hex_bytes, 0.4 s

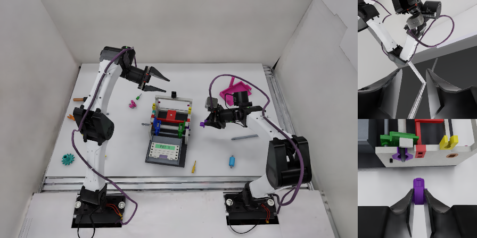R 123 820 493, -83 51 21, 18 -11 98, 12. L -55 624 533, 91 37 -17, 35 -52 78, 39. Camera 946, 0 85 53, 100 0 0

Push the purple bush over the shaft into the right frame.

7D57CB89084C7EE834FFF800800800800800800960
